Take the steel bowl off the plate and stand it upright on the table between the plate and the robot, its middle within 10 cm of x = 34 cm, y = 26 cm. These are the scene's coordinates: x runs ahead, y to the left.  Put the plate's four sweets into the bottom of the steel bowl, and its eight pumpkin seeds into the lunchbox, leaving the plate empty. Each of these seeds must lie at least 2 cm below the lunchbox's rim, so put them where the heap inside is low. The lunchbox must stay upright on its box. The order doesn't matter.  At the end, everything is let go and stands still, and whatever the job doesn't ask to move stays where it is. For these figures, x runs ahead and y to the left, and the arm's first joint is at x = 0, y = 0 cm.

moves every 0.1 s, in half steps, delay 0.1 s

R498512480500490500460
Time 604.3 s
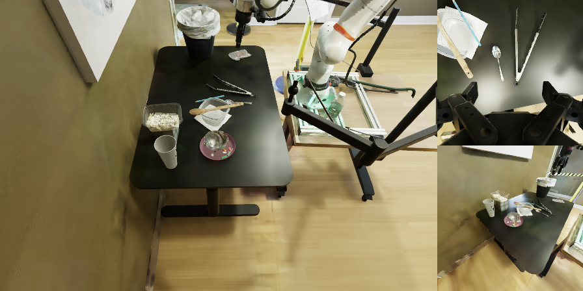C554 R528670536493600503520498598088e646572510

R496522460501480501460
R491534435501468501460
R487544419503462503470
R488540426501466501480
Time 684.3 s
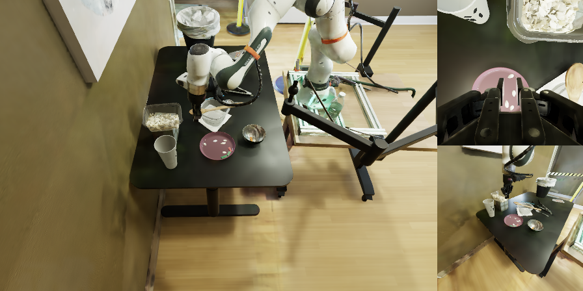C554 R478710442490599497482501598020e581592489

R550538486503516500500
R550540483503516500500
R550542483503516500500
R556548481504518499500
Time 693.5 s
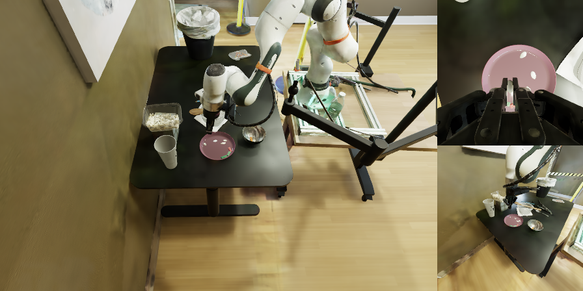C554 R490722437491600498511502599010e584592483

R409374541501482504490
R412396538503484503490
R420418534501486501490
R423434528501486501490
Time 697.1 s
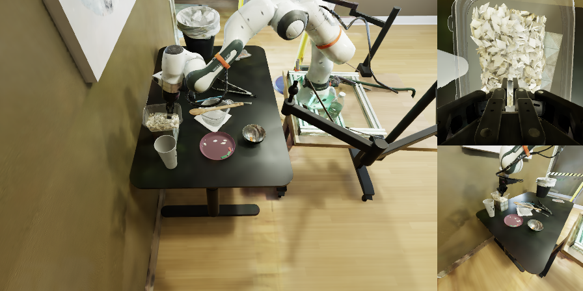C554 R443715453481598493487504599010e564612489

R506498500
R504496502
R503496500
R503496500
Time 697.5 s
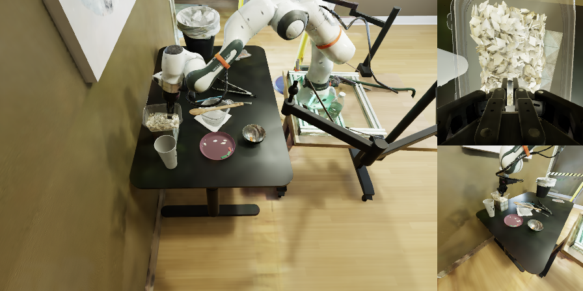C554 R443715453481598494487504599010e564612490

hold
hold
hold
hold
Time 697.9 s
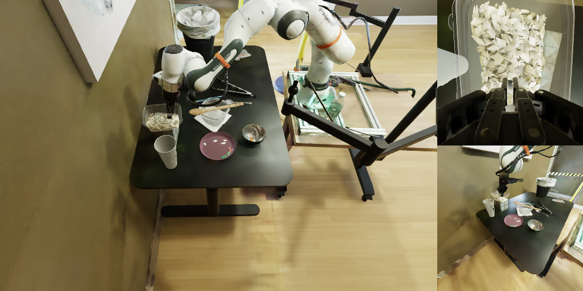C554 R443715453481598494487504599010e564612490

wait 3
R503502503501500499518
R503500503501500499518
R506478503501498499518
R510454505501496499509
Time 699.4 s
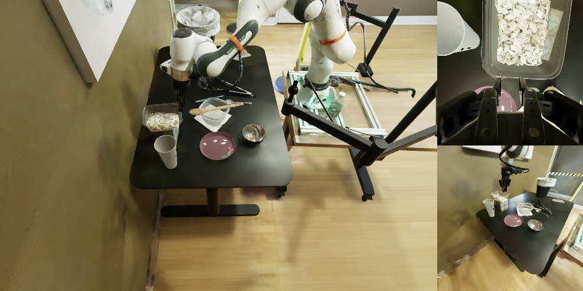C554 R460699451487599494481503598029e576596491

R599526495504488502500
R595534493503488503500
R591540495503488503500
R582548494503488503500
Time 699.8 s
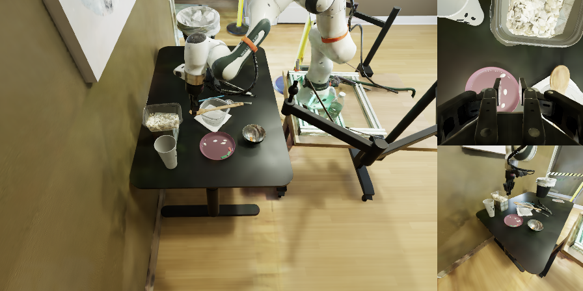C554 R475704450490599495476503597029e583590492

R577554494503488503500
R570560492503488503500
R564564492503488503500
R560566491503488503500
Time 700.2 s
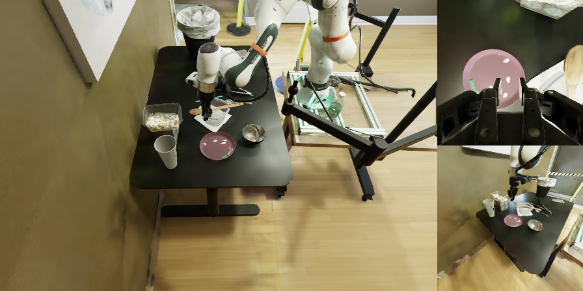C554 R487713449493600496472502596029e586587492

R557566488503488503500
R553568486500488503500
R550572486500488503500
R546576485500488503500
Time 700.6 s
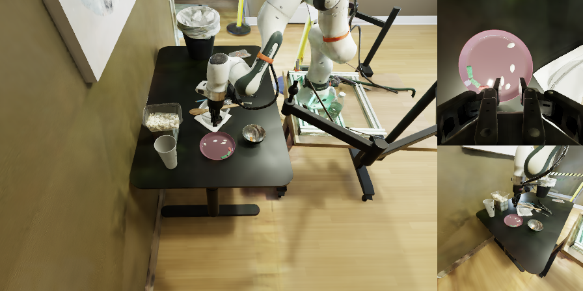C554 R498723448495600497469502595029e586587491

R539584486501488501500
R529590484501486501500
R523592484500486503500
R509570483500488503500
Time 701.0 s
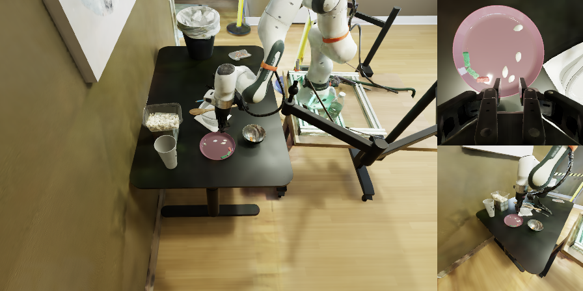C554 R506735448497600497465501594029e584590489

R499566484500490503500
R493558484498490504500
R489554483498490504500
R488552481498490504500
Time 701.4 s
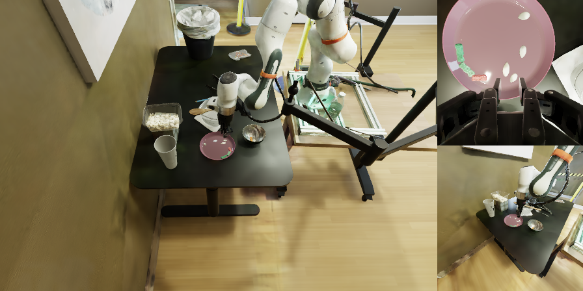C554 R510744448498600498462501593029e580594486

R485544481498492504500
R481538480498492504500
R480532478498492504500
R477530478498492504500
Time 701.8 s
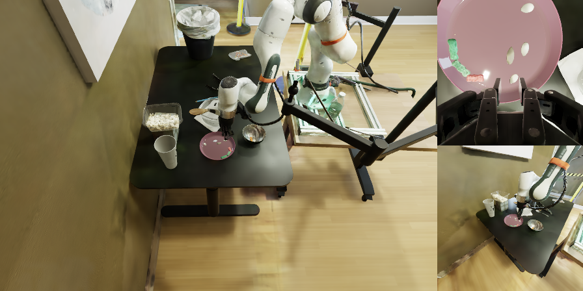C554 R511749449499600499461501592029e578596485

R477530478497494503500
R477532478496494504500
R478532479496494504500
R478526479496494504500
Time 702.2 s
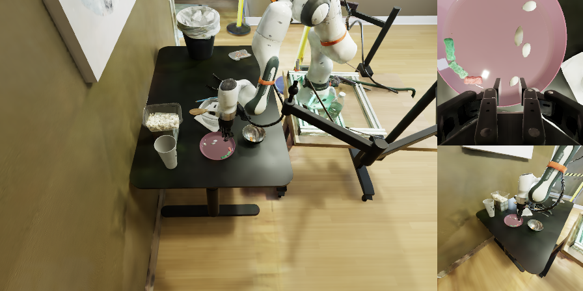C554 R511752449499600499460501592029e576598484

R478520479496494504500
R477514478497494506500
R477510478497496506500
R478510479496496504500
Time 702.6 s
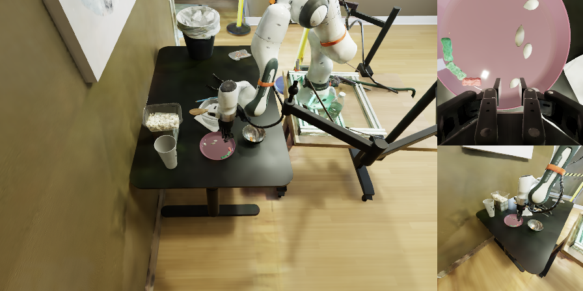C554 R511753449499600499459501591029e575599484

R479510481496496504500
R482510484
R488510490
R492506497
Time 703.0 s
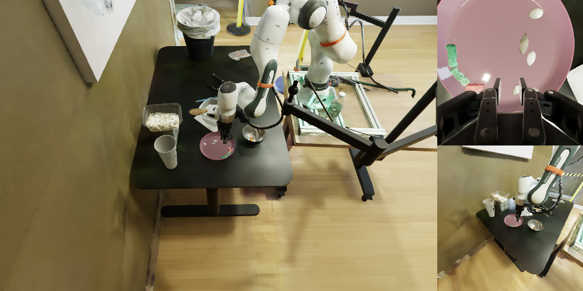C554 R509754446497600497458501591029e575601484

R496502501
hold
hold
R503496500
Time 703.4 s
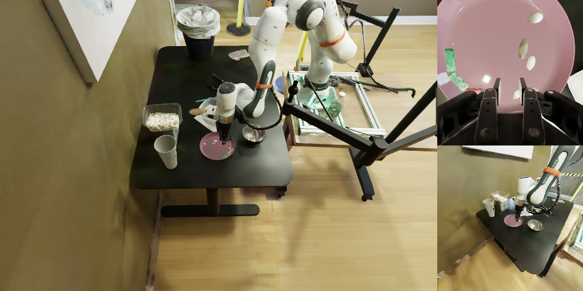C554 R508755446497600497458502591029e573602484

R504496499
R503496500
R503496500
R503496503
R503496503
R503496503
R499480501501500499500
R496464501502500496500
R472460499502502493500
R453462497503502492500
R451472497500502492500
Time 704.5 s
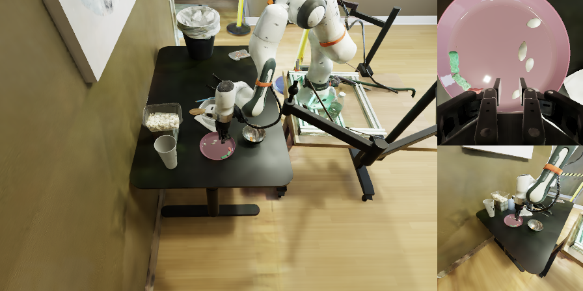C554 R506752446498600497458502591029e574601485

R452492496500502492500
R462510494500502492500
R468522492500502492500
R471530489499502490500
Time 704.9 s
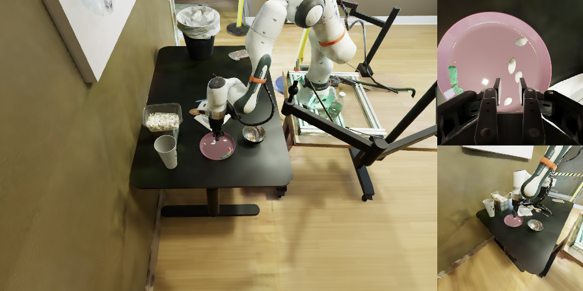C554 R498748447499600498459501591029e573601486

R475528488497500491500
R482528489499500493500
R489530491499502493500
R495530491499502493500
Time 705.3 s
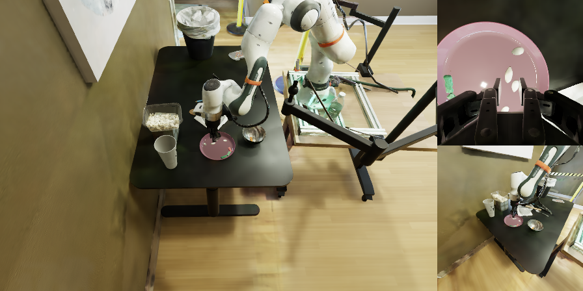C554 R495750446501600498458502591029e570604486

R497532491499502493500
R497528491497502494500
R499522493497502494500
R499516493
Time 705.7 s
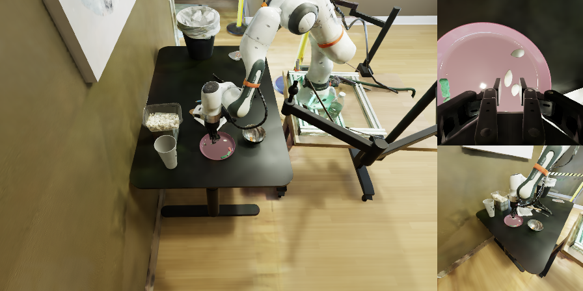C554 R495753446502600499458502591029e569606486

R497512491
R497510491
R500510492
R500510494
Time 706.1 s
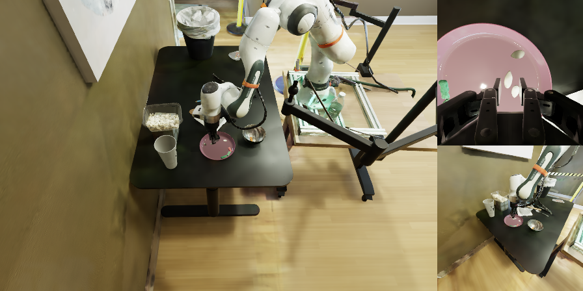C554 R495754446502600498459503591029e568607486

R500508497
R500506497
hold
hold
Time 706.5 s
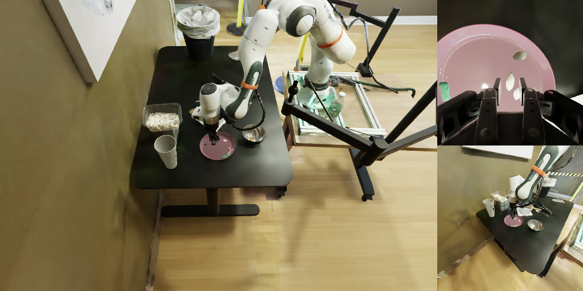C554 R495755445504600497459504591029e567609485

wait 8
R499500501
R497504500
R497508500
R497512500
R497514500
R497516500
R496516498
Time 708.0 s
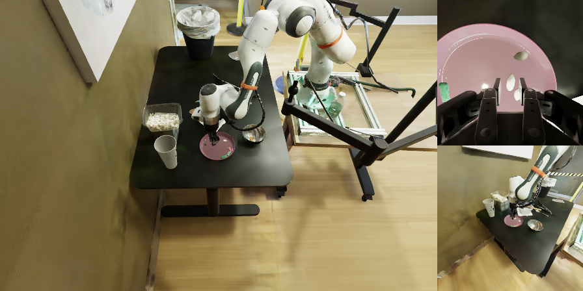C554 R495756445504600497459504591029e567609485

R494516500
R493514498
R492510497
R492508497
